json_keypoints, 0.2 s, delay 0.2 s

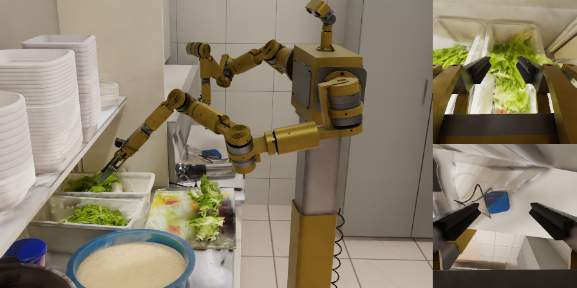R 364 -462 89, -1 1 -100, 0 -100 -1, 91. L 780 240 156, 69 -6 -72, -8 -100 0, 53. Camera 556 1836 842, -10 -93 -34, -99 10 0
{"right": {"points": [366.0, -463.4, 208.8, 364.6, -406.7, 89.3, 364.1, -517.7, 88.2]}, "left": {"points": [697.4, 246.5, 243.1, 776.9, 203.3, 156.3, 782.7, 275.7, 156.0]}}

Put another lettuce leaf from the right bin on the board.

{"right": {"points": [366.2, -463.4, 208.9, 364.8, -406.8, 89.4, 364.3, -517.8, 88.4]}, "left": {"points": [714.7, 245.9, 233.8, 793.9, 201.6, 147.0, 799.9, 275.7, 146.5]}}
